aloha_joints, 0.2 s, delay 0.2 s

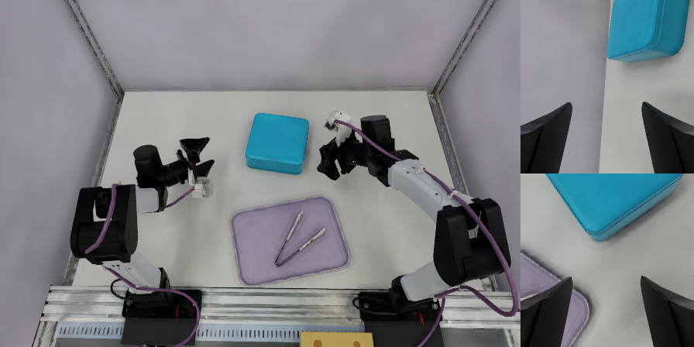R joints 14 89 56 -10 -26 -18, 368 -138 129, 52 60 -60, 72 -69 -6, 69. L joints 5 95 32 42 62 87, 391 199 136, 51 -85 -15, -39 -6 -92, 69. Camera -160 18 965, 50 3 -86, 2 -100 -3
[0.083, 1.660, 0.561, 0.741, 1.079, 1.522, 0.81, 0.251, 1.555, 0.977, -0.180, -0.454, -0.319, 0.81]

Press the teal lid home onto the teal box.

[0.083, 1.660, 0.561, 0.741, 1.079, 1.522, 0.82, 0.189, 1.465, 0.882, -0.072, -0.573, -0.384, 0.81]
